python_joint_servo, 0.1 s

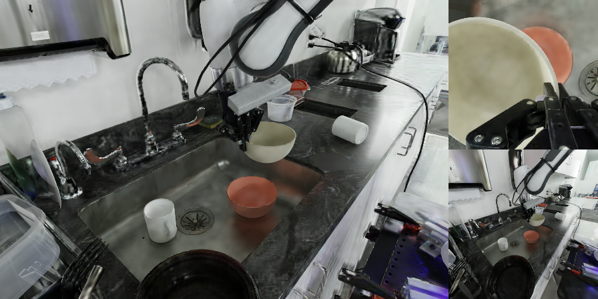R joints 5 9 8 -127 -14 130 39, 512 89 240, -6 -18 -98, 31 93 -19, 5. Camera 152 577 571, 58 -65 -49, -76 -65 -3
arm.servo_j([0.091, 0.158, 0.143, -2.213, -0.239, 2.263, 0.689])
arm.gripper.move(0.005)

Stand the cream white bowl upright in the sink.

arm.servo_j([0.152, 0.248, 0.168, -2.110, -0.236, 2.215, 0.852])
arm.gripper.move(0.000)
